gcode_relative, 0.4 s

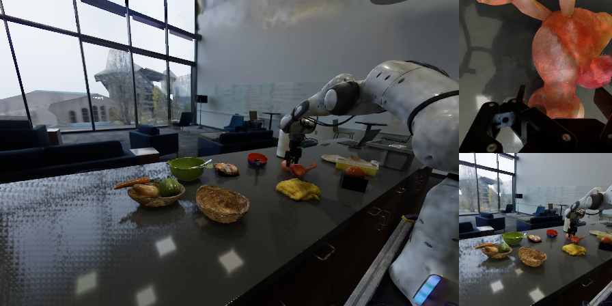R 635 -443 46, 0 0 -100, 0 100 0, 87. Camera 47 541 413, 75 -60 -28, -61 -79 6

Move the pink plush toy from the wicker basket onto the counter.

G91 G1 X-0.5 Y0.6 Z-0.4 A0.0 B0.0 C0.0 S87.2
